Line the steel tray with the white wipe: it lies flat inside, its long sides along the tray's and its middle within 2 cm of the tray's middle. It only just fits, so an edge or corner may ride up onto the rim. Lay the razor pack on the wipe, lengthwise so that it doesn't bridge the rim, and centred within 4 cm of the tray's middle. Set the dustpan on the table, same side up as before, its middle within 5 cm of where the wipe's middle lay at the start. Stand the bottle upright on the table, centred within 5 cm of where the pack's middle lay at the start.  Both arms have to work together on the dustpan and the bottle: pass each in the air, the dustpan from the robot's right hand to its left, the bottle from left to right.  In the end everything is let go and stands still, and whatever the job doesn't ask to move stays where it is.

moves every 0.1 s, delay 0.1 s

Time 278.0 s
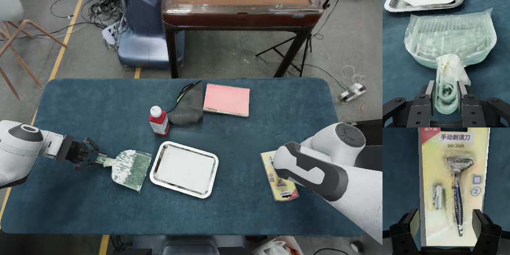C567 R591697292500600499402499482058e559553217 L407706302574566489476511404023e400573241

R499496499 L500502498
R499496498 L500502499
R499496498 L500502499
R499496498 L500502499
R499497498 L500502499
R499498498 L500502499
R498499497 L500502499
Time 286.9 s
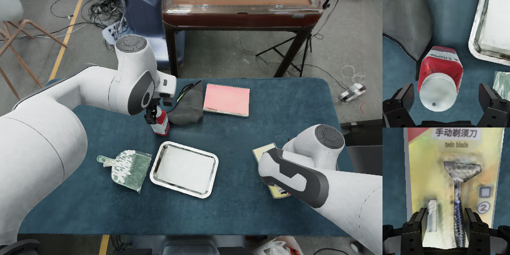C567 R578698293500600501406501466040e557553216 L464671337500600499493499400070e434561232

R463495497499486501490 L500506510
R464498497499486500490 L500505510
R463500498499485500490 L500505510
R458500499499484500490 L500505509
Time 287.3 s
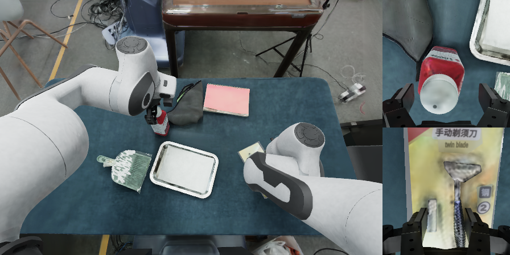C567 R565697293500600500411501454040e553552213 L464672337500600499493500400070e434562232

R465500499499486501490 L500505507
R464500499499486501490 L501503506
R462500500499485501490 L501502504
R457500500499483500490 L501500502
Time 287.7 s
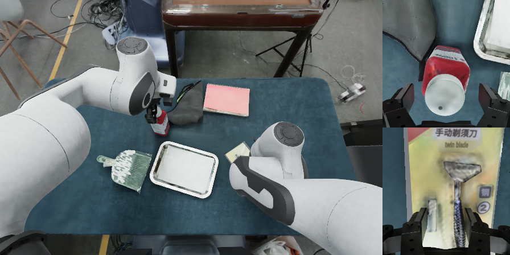C567 R553697294500600500418500442040e551552213 L464674339500600500493500400070e434563233

R465500500499486500490
R464501501499486500490 L500498499499500501460
R463501502499486501490 L500498498499500501460
R458502504499484501490 L500498498499500500460
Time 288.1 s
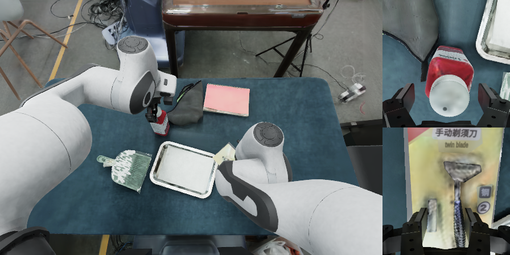C567 R541697293501600500427501432040e548552213 L464674340500600500493500400062e434563234

R466502504499486501490 L500499497499500500460
R463503507499486500490 L500499497499500500460
R461504508499485500490 L500500498499500500462
R456505510499483500490 L500500498499500500462
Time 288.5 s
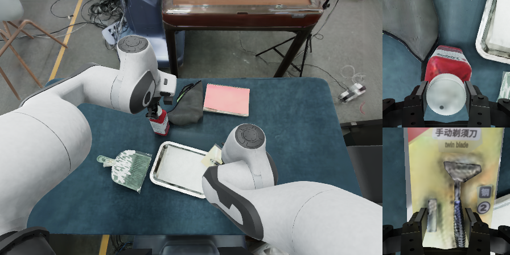C567 R530696293501600501436501423040e546552213 L464674340500600500493500400038e434563234

R464506509498487501490 L500500498499500500462
R462508509497486501490 L501500498
R460510510497485501490
R455511511497483500490
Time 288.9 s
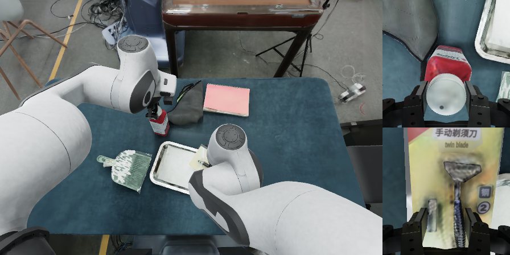C567 R519695293501600502446502416040e544552214 L464673340500600500493500400038e434563234

R462511510497486500490
R460514510497486500490
R459516510497485500490
R455518511497483500490
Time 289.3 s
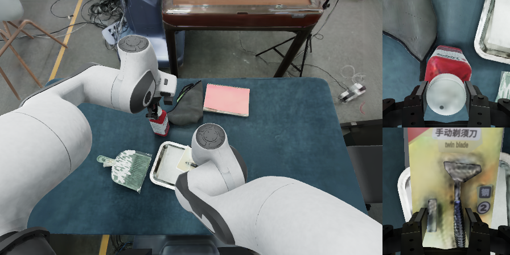C567 R507696294501600503458503409040e541553217 L464673339500600499493499400038e435563234

R465517509497487501490
R469522509496490501490
R475525509497493500490
R477526509497495500490
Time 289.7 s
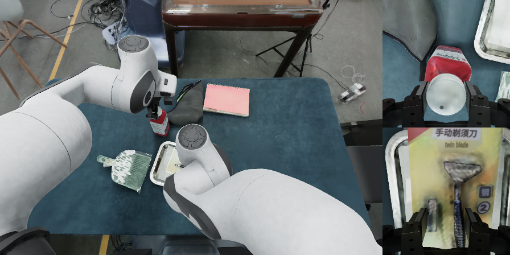C567 R497699294501600502469502405040e538556222 L464674339500600499493499400038e435563234

R480523509498497501490
R482523509
R485522509
R488521509
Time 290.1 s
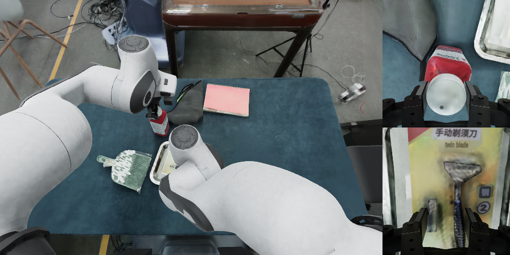C567 R493703295501600501472501404040e536558226 L464674339500600499493499400038e435563234

R489520509
R490519509
R490519509
R490518508
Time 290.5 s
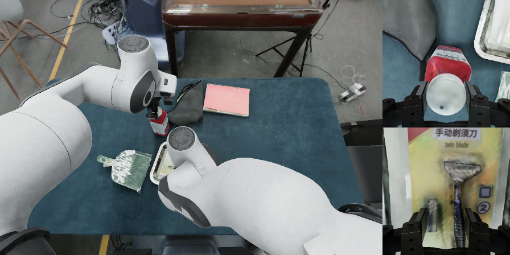C567 R491706295501600501472501404040e535560229 L464674339500600499493499400038e435563234

R491517508
R492515508
R494512508
R495511508
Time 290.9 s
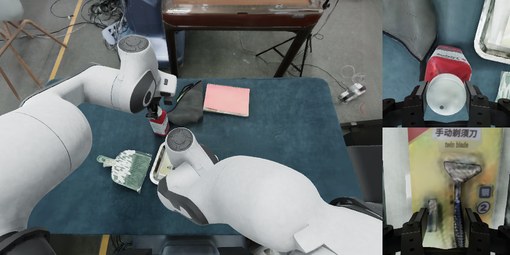C567 R490709295500600500472500404040e534561231 L464674339500600499493499400038e435563234

R495510508
R495509508
R495509507
R496507505
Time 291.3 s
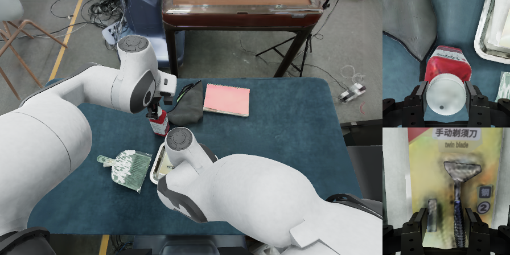C567 R489710296500600500472500404040e533562232 L464674339500600499493499400038e435563234

R498504503
hold
hold
R501498499
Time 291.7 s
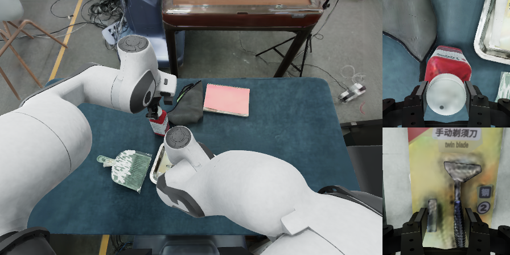C567 R488712297500600500472500404040e532564234 L464674339500600499493499400038e435563234

R501498499
R501498499
R501498499
R501498499
R501498499
R501498499
R501498499
R501498499
R501498499
R501498499
R501498499
R501498499
R501498499
R501498499
R501499498
R501499498
R501500498
R501500497
R501500498499499499518
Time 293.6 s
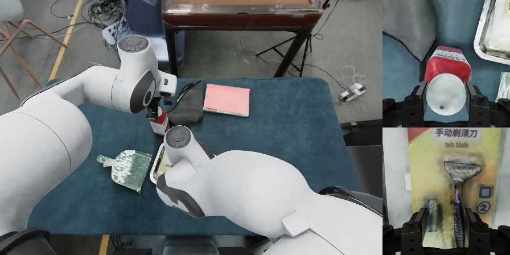C567 R488711297500600500472500404040e533564234 L464674339500600499493499400038e435563234

R501500498499499499518
R500499499499500500518
R500499499499500500512
R501485500500500500529
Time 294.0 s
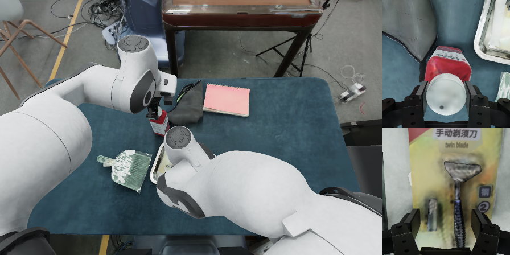C567 R488711297500600500472500404057e533563234 L464674339500600499493499400038e435563234

R502470500500500501528
R502471500500500501527
R503469500502500509515
R504471499503500517500
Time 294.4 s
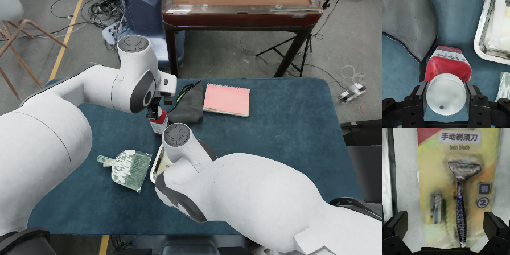C567 R488705298501600502473502404083e534561230 L464674339500600499493499400038e435563234

R509473501505500522500
R514473504507501524500
R516473506508501523500 L500484500
R515472506509501523500 L500468499
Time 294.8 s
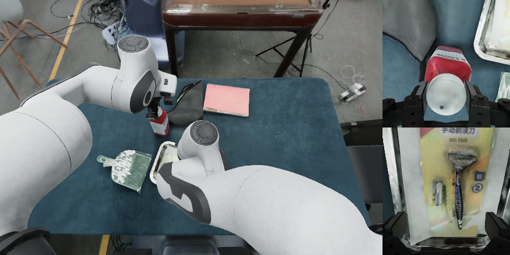C567 R489696298478598504473498404085e540556223 L464673339500600499493499400038e435563234

R512474506509501521500 L502453497
R509476507508501519500 L503441496
R507478506506500517500 L504436494
R505477506506500517500 L508441484
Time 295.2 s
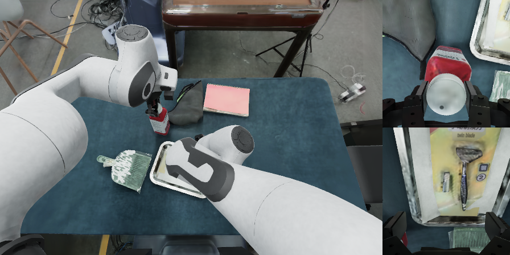C567 R493689300458590511473500404085e543553217 L465665339500600497493498400038e435562232

R504476507506501518500 L511449475
R503477507506501517500 L513458470
R504477507506501517500 L514473462
R505477507506501518500 L515485456
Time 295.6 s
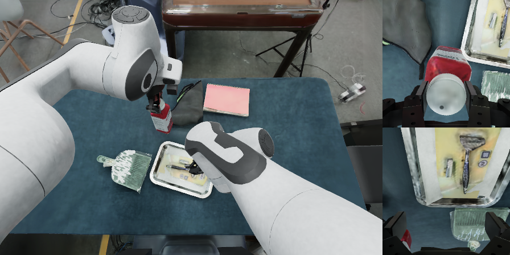C567 R495684301444582514474499403085e544552213 L470652334501600498491498400038e435558225

R506477507506502518500 L514494452501497501490
R507477508507502518500 L515498451502497501490
R507477509507502518500 L516498452503497501490
R506477509507502518500 L516497456504497501490
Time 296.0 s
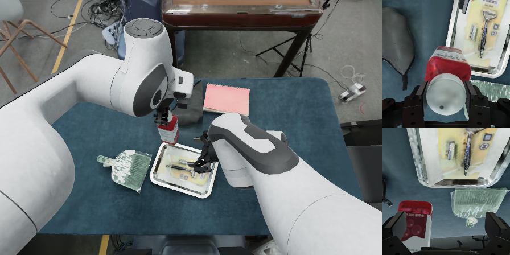C567 R497678302431570517475498403085e545551210 L477652322500600496490496401038e435554218

R506477509507502517500 L520495460504497500490
R506478509507503516500 L523494465504497500490
R505484509506503512500 L516493476504497500490
R503489508505503508500 L516492483504497500490
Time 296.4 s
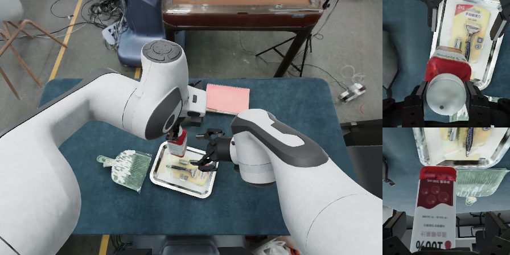C567 R498673302421558519475498403085e547551209 L485654311500600495490495401038e436552212

R501492507504503505500 L516492488504497500490
R499494506503503504500 L516492491504496500490
R500495506503503503500 L513492493504496500490
R500495507503503503500 L511492495504497500490
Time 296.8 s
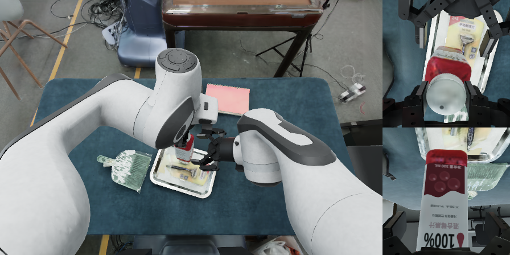C567 R499671303419555520475498403085e547551209 L492654307500600495490495401038e436552210

R501496505502502502500 L509492497504497500490
R501497503 L508492498504497500490
R501498502 L507492499504497500490
L508492499504497500490
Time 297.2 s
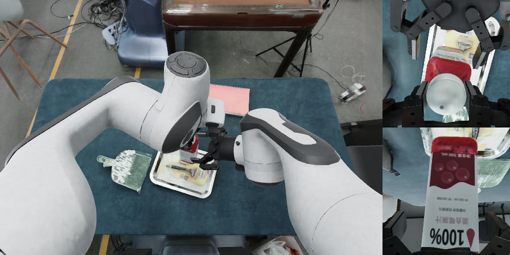C567 R499670304419553523473500404085e547551209 L495654305500600496491496401038e437552210

L508492500504497500490
L508492500503497500490
L506492501503497500490
L503492503503497500490
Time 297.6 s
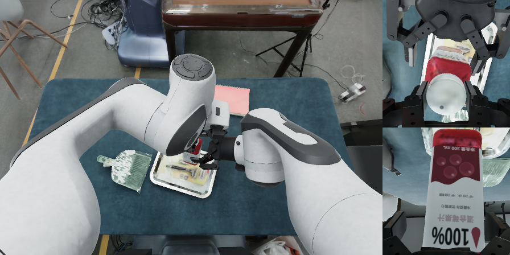C567 R499670304418553523473500404085e547551209 L498653303500600496491496401038e437552210

L501492504503497500490
L500492505503497500490
L500492505503497500490
L500492505503497500490
L500493504503498500490
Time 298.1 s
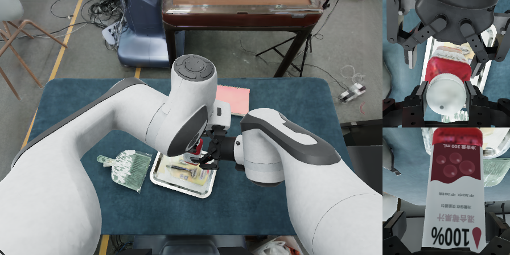C567 R499670304418553523473500404085e547551209 L498653303500600496492496400038e437552209

R500501500500500500460 L499495503503499501490
R500501500500500500460 L498496501
R500501500500500500460 L497498500
R500501500500500500460 L496498500
